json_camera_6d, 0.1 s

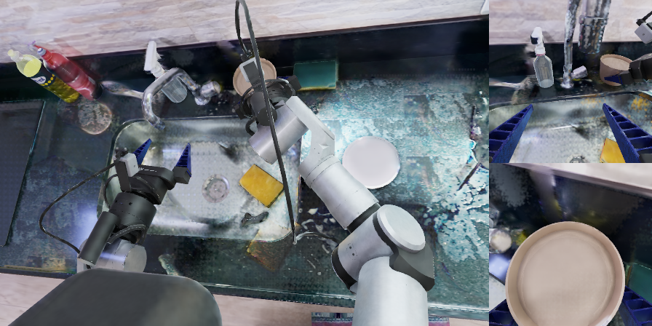R 43 -187 951, -15 -49 86, 89 -45 -10, 94. L -177 -43 883, 28 -83 48, 93 11 -35, 103. Camera 1005, -27 -31 -91
{"right": {"position": [0.043, -0.187, 0.951], "rotation": [-0.439, -0.746, -0.500, 0.886, -0.452, -0.104], "gripper": 0.094}, "left": {"position": [-0.177, -0.043, 0.883], "rotation": [-0.235, -0.547, -0.803, 0.930, 0.115, -0.350], "gripper": 0.103}}

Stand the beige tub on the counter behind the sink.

{"right": {"position": [0.042, -0.185, 0.957], "rotation": [-0.449, -0.741, -0.499, 0.881, -0.461, -0.108], "gripper": 0.080}, "left": {"position": [-0.177, -0.043, 0.883], "rotation": [-0.235, -0.547, -0.803, 0.930, 0.115, -0.350], "gripper": 0.103}}
